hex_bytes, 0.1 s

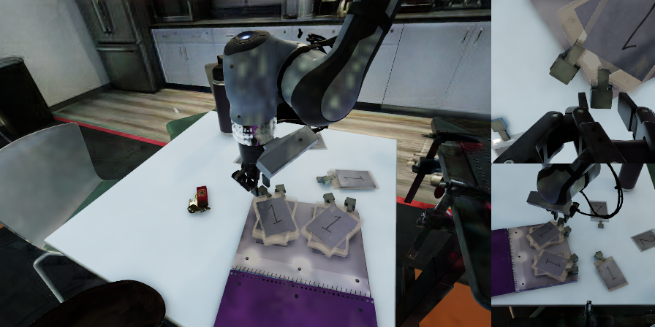R 7 412 435, 4 99 11, -76 10 -65, 35. Camera 467, -5 61 79, 100 7 0

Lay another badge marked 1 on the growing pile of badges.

800800800800800800969
